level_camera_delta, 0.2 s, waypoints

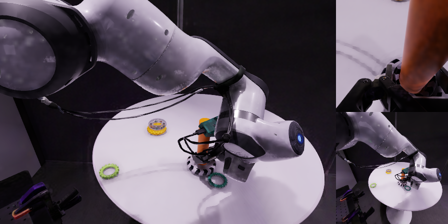R 116 470 548, -43 65 62, 83 1 56, 61. Camera 525, 0 48 87, 100 0 0

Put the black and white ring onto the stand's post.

R500507503501500499483
